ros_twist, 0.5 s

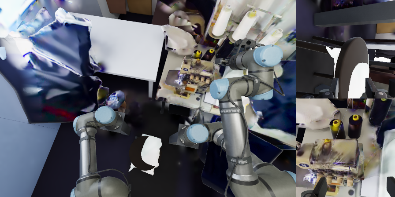R 372 -351 432, 49 2 -87, 2 -100 -1, 88. L -463 73 -197, 87 7 -49, 49 4 87, 43. Camera -146 -14 1092, 33 7 -94, 20 -98 0

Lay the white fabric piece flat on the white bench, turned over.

right_twist: {linear: {x: 0.000, y: 0.000, z: 0.000}, angular: {x: 0.00, y: 0.00, z: 0.00}}
right_gripper: {position: 0.088}
left_twist: {linear: {x: 0.023, y: 0.005, z: -0.104}, angular: {x: 0.02, y: -0.29, z: 0.01}}
left_gripper: {position: 0.044}
